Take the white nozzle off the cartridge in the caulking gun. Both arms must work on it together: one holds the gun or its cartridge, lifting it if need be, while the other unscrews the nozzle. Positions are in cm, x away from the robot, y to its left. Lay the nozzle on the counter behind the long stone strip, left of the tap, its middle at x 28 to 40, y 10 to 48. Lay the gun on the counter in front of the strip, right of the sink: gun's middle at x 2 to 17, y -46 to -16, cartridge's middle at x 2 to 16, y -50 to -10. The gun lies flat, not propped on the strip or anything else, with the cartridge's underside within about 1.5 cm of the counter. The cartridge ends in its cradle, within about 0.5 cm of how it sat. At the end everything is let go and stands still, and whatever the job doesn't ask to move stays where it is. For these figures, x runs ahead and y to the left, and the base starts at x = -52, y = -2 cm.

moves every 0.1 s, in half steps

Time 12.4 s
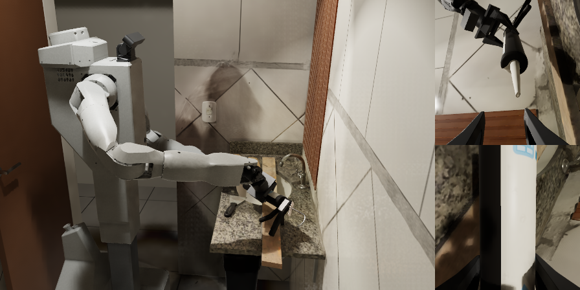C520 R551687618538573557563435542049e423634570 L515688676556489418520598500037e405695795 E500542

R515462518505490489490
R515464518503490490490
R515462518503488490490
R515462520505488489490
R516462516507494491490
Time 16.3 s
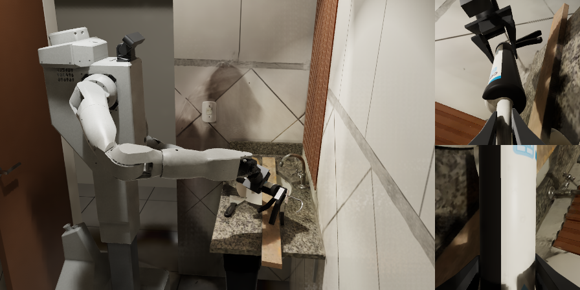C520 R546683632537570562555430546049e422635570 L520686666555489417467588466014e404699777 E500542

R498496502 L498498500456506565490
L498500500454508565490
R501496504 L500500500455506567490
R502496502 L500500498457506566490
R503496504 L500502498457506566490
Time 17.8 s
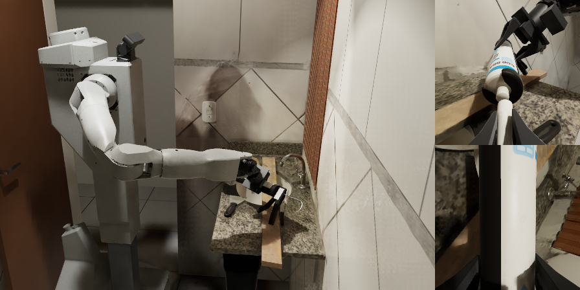C520 R546683632536569562555430546049e422635570 L518687670556489418417495444014e390702761 E500542

R501498496
R501498496 L498496500
L498496500
hold
hold
hold
L500496500
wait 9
L494498513
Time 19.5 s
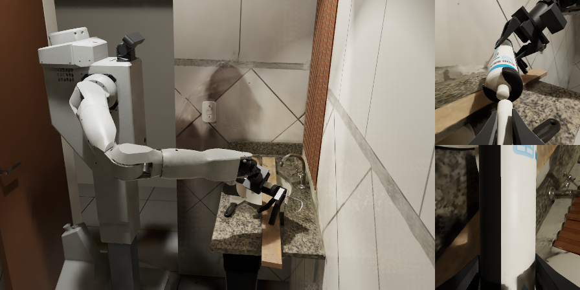C520 R546683631536570562555430546049e422635570 L518687670556489418417494444014e389702762 E500542

L487500524
R498498500500502500490 L498502547505494505490
L517506568507486509490
R496500499499504504490 L538498570510480511490
R494502497499506506490 L547496560510480513490
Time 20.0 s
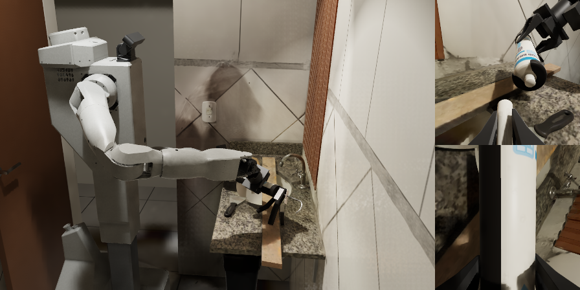C520 R546683631536571561556431546049e422635570 L521688683565497424424492436014e386702765 E500542

R494502497499508508490 L547492552508482513490
R492504497499512510490 L549490550508482511490
R489506491500514512490 L553488551510480511490
R486508490500514512490 L556488553510480511490
R486510488498514514490 L556488553508480511490
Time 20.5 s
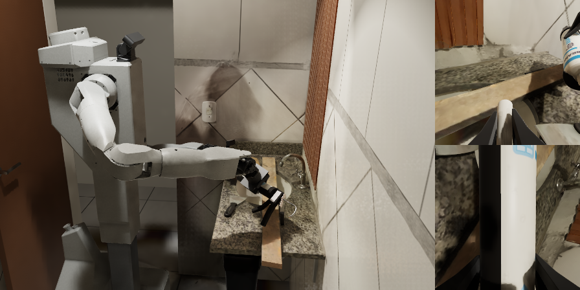C520 R545684631536574557567437539049e421634569 L533688696576510436437489423014e390702764 E500542

R484514488498514514490 L556490553508480511490
R485512490498514514490 L555490551508482511490
R485510490498514514490 L557492549508484511490
R484512488498514514490 L559494550508482511490
R485512490498514514490 L560496552510482511490
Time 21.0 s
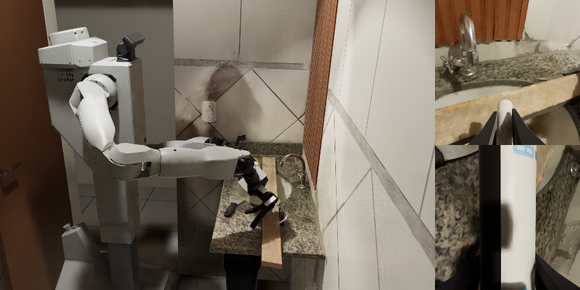C520 R542687628534579552578446531049e420634568 L547687709584522450451489413014e399701762 E500542

R485512490498514514490 L557496549508484511490
R485512490498514514490 L559496548507484509490
R485512490498514514490 L562498552507482509490
R482512488498514516490 L561500548507484509490
R482512488498514516490 L561500546505484509490
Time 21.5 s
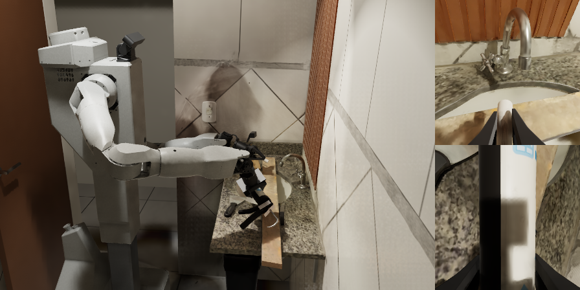C520 R540689627530583547588456521049e420634568 L561689722588532465465491407014e410699759 E500542

R482512488498514514490 L563500548505484509490
R485512490498514514490 L563500548507486509490e559480502
R482512488498514514490 L563500546507486509490e559478506
R482512488498514516490 L563500550507486509490
R483514490498514516490 L561502548505486509490
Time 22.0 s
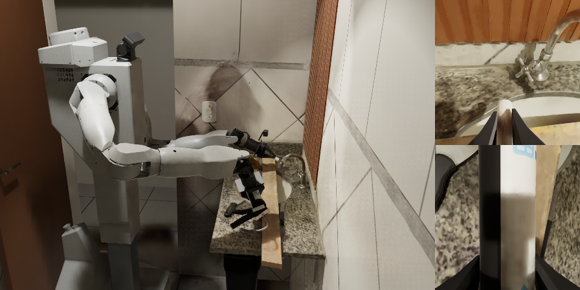C520 R537691625526586543594467509049e420634568 L575691733589541478478495403014e423695759 E500542

R483516490498514516490 L563504550505486509490
R483516490498514514490 L563504548505486509490
R482518488498514516490 L561512544505488507490
R480522489498514516490 L558518543505490505490
R481526491498514518490 L558526543505490505490
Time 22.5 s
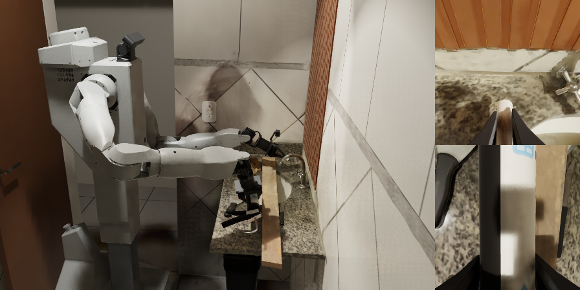C520 R535694622522589539597477497049e420634568 L590696744587548489489497401014e435690758 E500542

R481540491498514518490 L554536539505492505490
R481550493498514516490 L547540534503494504490
R481550496498510514490e500524512 L536532525
R482550500499504510490e498526512 L527530521
R488548502499502506490 L520528515
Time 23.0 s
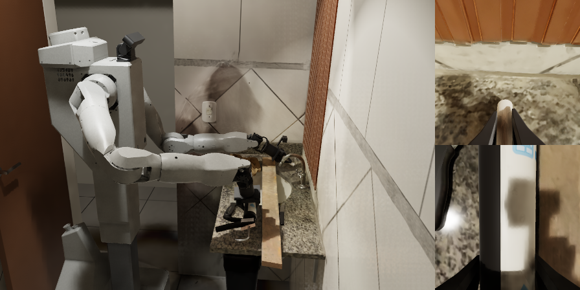C520 R533703620518591536598485488049e420638570 L598706750587550493493499400014e443685758 E500542

R488542502 L518524512
R490532499 L514518510
R490526501 L511510507
R492524499 L511506507
R490524499 L511506505
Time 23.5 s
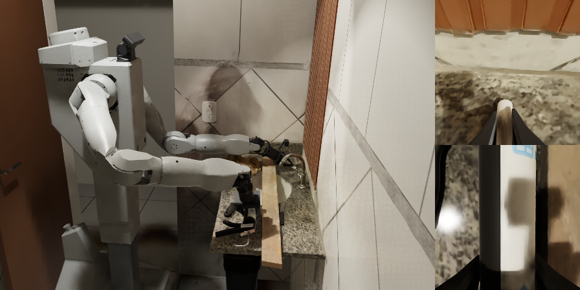C520 R533709620518591536598485488049e420640572 L601711751586550493493499400014e445684759 E500542

R490524501 L509508507
R488522502 L507504505
R490520499 L507504505
R490518499 L505508505
R490514499 L503508506
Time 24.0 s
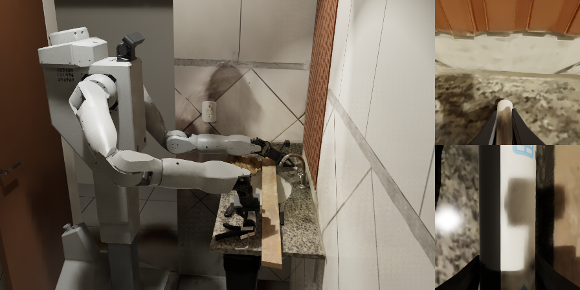C520 R533712620518592536598486488049e421642572 L603712752587549493493499400014e447683759 E500542

R488510502 L501504504
R488508502
R490508501
R490508501
R488508502
R490506501
R492506501
R494504499
R494502501
R496502501
R496502501
R496502499
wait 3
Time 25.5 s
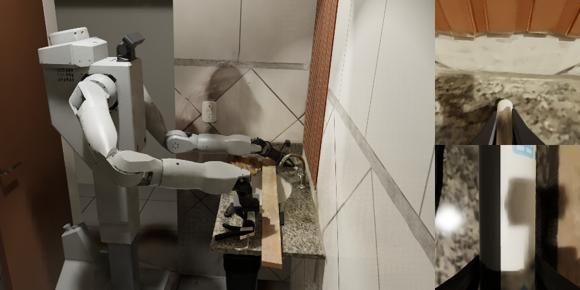C520 R533712620517592536598486488049e421642572 L603712752587549493493499400014e447682759 E500542

R500498500500500500527 L500500502502500502514
R500498500500500500527 L500498502502500502513
R500498500500500500524 L500498502500498500512
R500498498500500500506 L502490500
L503490495
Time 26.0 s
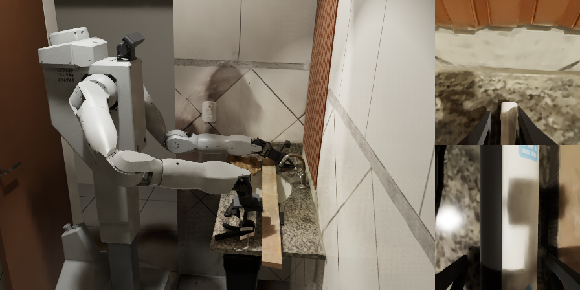C520 R532712621517592536598486488075e421642572 L603713753586550494493499400026e447682759 E500542

L502492500
L502492500
R500488498 L502484500
R498476498 L500478500
R492454501500500498500 L490460499499500496500
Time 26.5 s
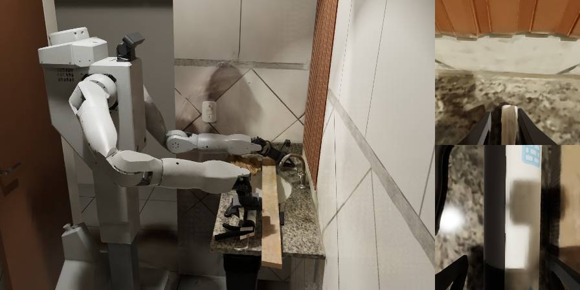C520 R532711622517592536598487489075e420641572 L603710753587549494493500400026e446683759 E500542

R490434497499500492500 L480450501499500494500
R487416494498500484500 L458442504499500490500
R483412490497502480500 L440440506500500486500
R479424491497502480500 L434448505500500484500
R477436493496500482500 L436462503498500486500
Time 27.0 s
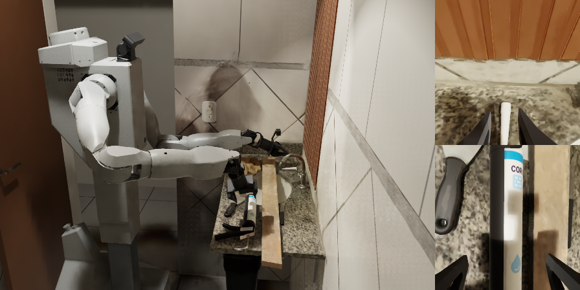C520 R528692622529589535596473489075e412635564 L592695753592538493493500400026e435690761 E500542

R481454495496500486500 L452472505499500490500
R485468496499500490500 L466478505499500494500
R493482495e483500494 L480484501
R495492495e490504497 L490484501
R496500499 L496492503
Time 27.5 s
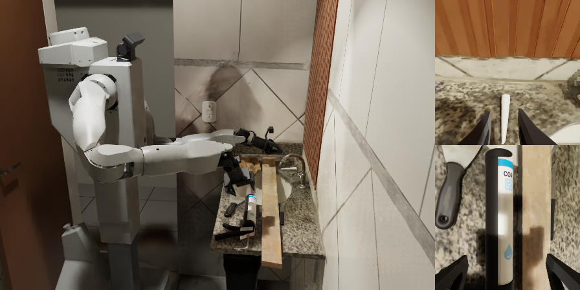C520 R527685621536587535593466489075e407633561 L586691753594535493492500400026e428693762 E500542

R494504501 L498496502
R496502501
hold
hold
hold
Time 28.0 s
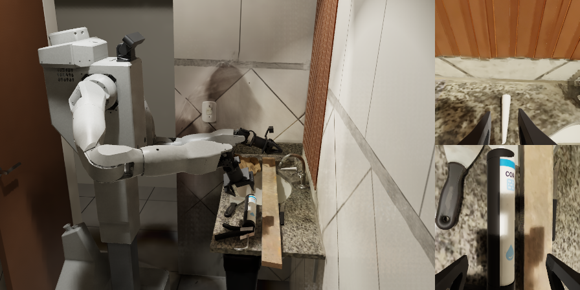C520 R527685622536587535593466489075e407633562 L586691753593535493493500400026e428693762 E500542

hold
hold
hold
hold
hold
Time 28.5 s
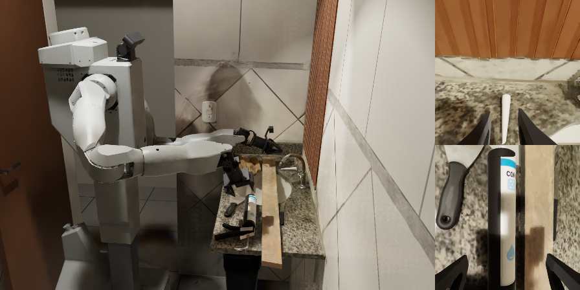C520 R527685622535587535593466489075e407633562 L586691753593535493493500400026e428693762 E500542

hold
hold
hold
hold
hold
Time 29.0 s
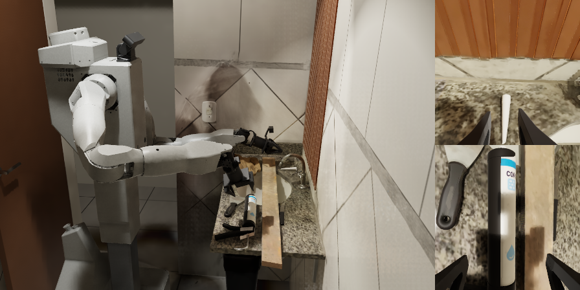C520 R527685622535587535593466489075e407633562 L586691753593535493493500400026e428693762 E500542

done
